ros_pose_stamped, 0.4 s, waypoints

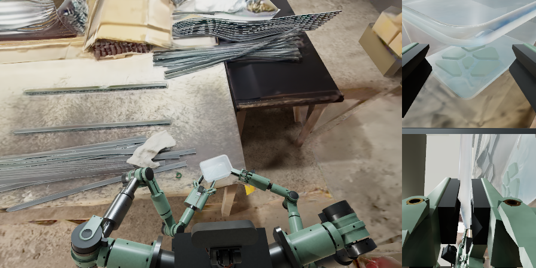R 429 -140 78, 48 88 0, 0 0 -100, 8. L 404 5 50, 84 -48 -26, -49 -87 1, 60. Camera -117 48 1321, 55 -1 -84, -6 -100 -2
right_pose: {position: {x: 0.4289, y: -0.1403, z: 0.0778}, orientation: {x: -0.685, y: 0.177, z: -0.175, w: 0.684}}
right_gripper: {position: 0.0084}
left_pose: {position: {x: 0.4039, y: 0.0048, z: 0.0498}, orientation: {x: 0.767, y: -0.199, z: 0.589, w: 0.160}}
left_gripper: {position: 0.0605}

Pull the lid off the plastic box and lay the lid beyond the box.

right_pose: {position: {x: 0.4289, y: -0.1403, z: 0.0778}, orientation: {x: -0.685, y: 0.177, z: -0.176, w: 0.684}}
right_gripper: {position: 0.0000}
left_pose: {position: {x: 0.4104, y: 0.0032, z: 0.0489}, orientation: {x: 0.766, y: -0.199, z: 0.592, w: 0.153}}
left_gripper: {position: 0.0629}
